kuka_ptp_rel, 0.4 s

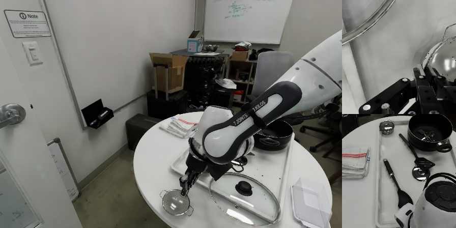R joints 5 75 16 -73 15 155 -6, 695 264 41, 8 37 -92, -6 93 37, 7. Camera 434 606 598, 61 -64 -47, -72 -69 -1

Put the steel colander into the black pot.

PTP_REL {A1 -2.32, A2 -7.27, A3 0.22, A4 -6.91, A5 0.16, A6 -0.95, A7 -0.06}
GRIP(0.1)
